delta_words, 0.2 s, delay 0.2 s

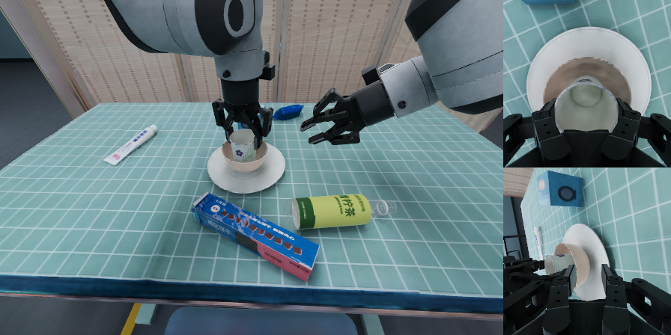R 136 257 403, -75 62 23, 59 79 -18, 32. L -25 280 406, 1 100 0, 91 0 -42, 64. Camera 362, -1 67 74, 100 2 0

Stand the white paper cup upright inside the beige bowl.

R right 0 open 1 L right 1 tipaway 0 open 21
